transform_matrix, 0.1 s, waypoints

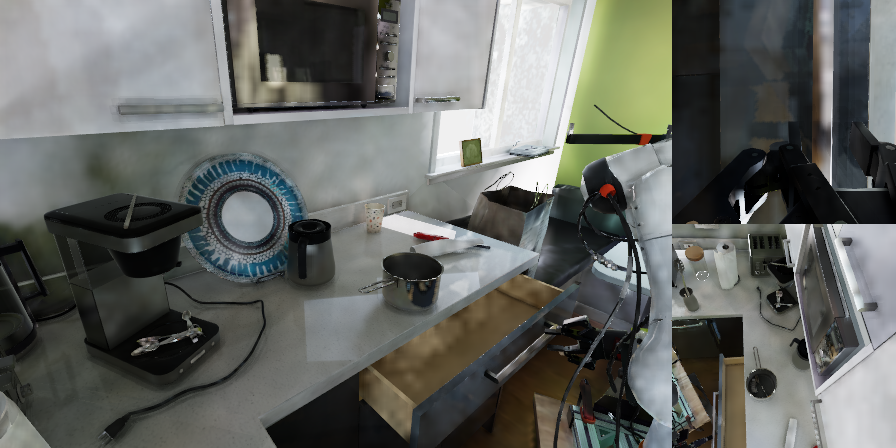R 126 -399 -73, 94 -13 -31, 29 -16 94, 42. Camera 323 539 561, 40 -84 -36, -90 -43 0
matrix: 0.174 0.293 0.940 0.126 0.979 -0.157 -0.133 -0.399 0.109 0.943 -0.314 -0.073; gripper: 0.042

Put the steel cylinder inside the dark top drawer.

matrix: 0.172 0.369 0.914 0.110 0.978 -0.171 -0.115 -0.392 0.114 0.914 -0.390 -0.036
